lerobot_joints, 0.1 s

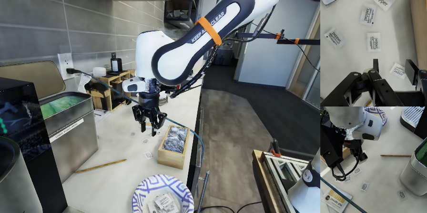R joints -16 14 16 -122 -7 135 -74, 568 0 72, -1 -2 -100, -98 20 1, 46. Camera 377 469 400, 28 -87 -40, -94 -33 6
{"j1.pos": -15.8, "j2.pos": 14.1, "j3.pos": 16.4, "j4.pos": -122.1, "j5.pos": -6.7, "j6.pos": 135.5, "j7.pos": -73.9, "grip.pos": 51}

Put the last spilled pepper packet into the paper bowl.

{"j1.pos": -17.0, "j2.pos": 18.9, "j3.pos": 16.0, "j4.pos": -119.4, "j5.pos": -7.7, "j6.pos": 137.8, "j7.pos": -79.5, "grip.pos": 52}
